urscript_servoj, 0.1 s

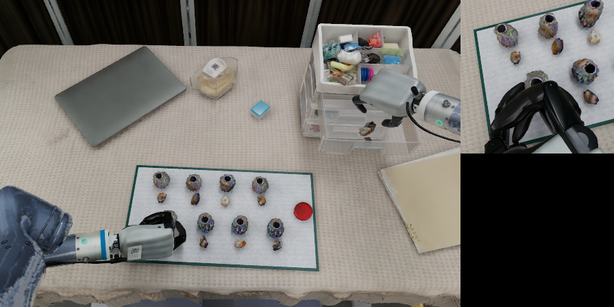R joints 62 -62 -29 -61 -94 63 17, 492 -324 181, -3 2 -100, 64 77 -1, 40, tips -17 94 117, -31 130 135, -30 80 81, -46 82 72, -61 84 62. L joints -58 -117 78 -52 62 113 57, 301 124 42, 57 -13 -81, -28 -96 -5, 34, tips 22 97 113, 42 129 131, 35 83 75, 52 79 71, 66 78 58. Camera 9 -4 871, 49 -1 -87, 0 -100 1
servoj([1.0867, -1.0867, -0.5100, -1.0591, -1.6360, 1.0960, 0.3016]) # right
rq_move(151) # right
set_thumb([-0.017, 0.094, 0.117]) # right
set_index([-0.031, 0.130, 0.135]) # right
set_middle([-0.030, 0.080, 0.081]) # right
set_ring([-0.046, 0.082, 0.072]) # right
set_little([-0.061, 0.084, 0.062]) # right
servoj([-1.0151, -2.0460, 1.3649, -0.9029, 1.0800, 1.9681, 0.9966]) # left
rq_move(166) # left
set_thumb([0.022, 0.097, 0.113]) # left
set_index([0.042, 0.129, 0.131]) # left
set_middle([0.035, 0.083, 0.075]) # left
set_ring([0.052, 0.079, 0.071]) # left
set_little([0.066, 0.078, 0.058]) # left

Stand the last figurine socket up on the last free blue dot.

servoj([1.0729, -1.1097, -0.5049, -1.0432, -1.6275, 1.0971, 0.2874]) # right
rq_move(136) # right
set_index([-0.031, 0.129, 0.135]) # right
servoj([-1.0054, -2.0534, 1.3628, -0.8856, 1.0799, 1.9479, 0.9905]) # left
rq_move(255) # left
set_thumb([0.022, 0.096, 0.114]) # left
set_middle([0.035, 0.083, 0.074]) # left
